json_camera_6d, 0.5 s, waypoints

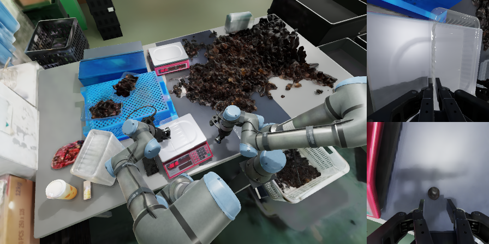R 239 109 1100, 0 51 86, 70 -62 36, 41. L -88 91 1010, 47 22 86, 75 -61 -26, 7. Camera 1055, 0 -51 -86
{"right": {"position": [0.239, 0.109, 1.100], "rotation": [-0.717, -0.599, 0.357, 0.697, -0.617, 0.364], "gripper": 0.041}, "left": {"position": [-0.088, 0.091, 1.010], "rotation": [-0.462, -0.765, 0.448, 0.752, -0.606, -0.260], "gripper": 0.007}}

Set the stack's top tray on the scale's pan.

{"right": {"position": [0.239, 0.110, 1.100], "rotation": [-0.718, -0.598, 0.357, 0.696, -0.618, 0.365], "gripper": 0.042}, "left": {"position": [-0.089, 0.095, 1.015], "rotation": [-0.462, -0.764, 0.451, 0.751, -0.608, -0.260], "gripper": 0.016}}
